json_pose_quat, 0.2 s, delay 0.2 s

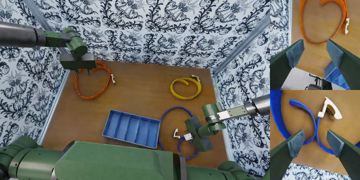R 178 -330 68, 0 0 -100, 93 37 0, 51. L 444 301 220, 4 18 -98, 27 -95 -17, 51. Camera 65 -34 829, 44 4 -90, 10 -99 0
{"right": {"position": [0.178, -0.330, 0.068], "rotation": [0.001, -0.560, -0.829, 0.001], "gripper": 0.051}, "left": {"position": [0.444, 0.301, 0.220], "rotation": [0.089, -0.987, -0.133, -0.031], "gripper": 0.051}}

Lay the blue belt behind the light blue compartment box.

{"right": {"position": [0.178, -0.330, 0.056], "rotation": [0.003, -0.559, -0.829, 0.003], "gripper": 0.040}, "left": {"gripper": 0.050}}
